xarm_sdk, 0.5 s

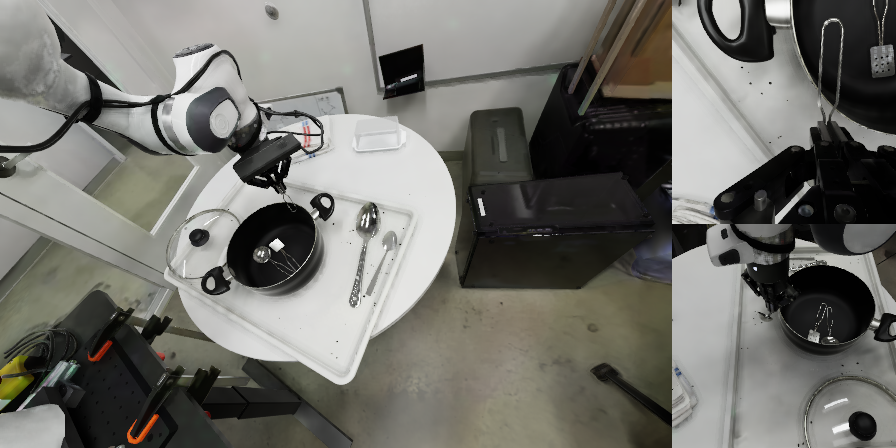R 629 19 144, -2 1 -100, -89 45 2, 5. Camera 391 -463 604, 35 49 -80, 52 -81 -26
arm.set_servo_cartesian([629.1, 19.1, 143.9, 178.9, 0.2, -116.6])
arm.set_gripper_position(50)

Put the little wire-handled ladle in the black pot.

arm.set_servo_cartesian([557.9, -11.3, 158.9, 179.8, 0.4, -119.9])
arm.set_gripper_position(2)
